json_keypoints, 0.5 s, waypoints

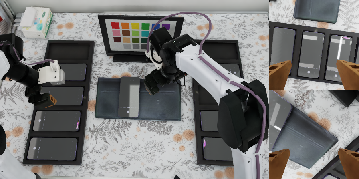R 390 -87 74, 9 5 -99, 56 -83 1, 96. L 346 299 105, 5 -41 -91, -99 -15 1, 88. Camera -6 -3 863, 42 3 -91, 2 -100 -2
{"right": {"points": [379.5, -92.8, 193.7, 357.9, -38.8, 73.8, 423.0, -134.5, 74.9]}, "left": {"points": [339.5, 348.5, 214.3, 292.3, 291.1, 105.5, 399.6, 307.0, 104.7]}}

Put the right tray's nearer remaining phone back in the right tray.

{"right": {"points": [360.7, 25.9, 178.5, 359.7, 85.5, 59.1, 364.5, -31.2, 57.9]}, "left": {"points": [339.4, 348.7, 214.2, 292.3, 291.1, 105.6, 399.5, 306.9, 104.7]}}
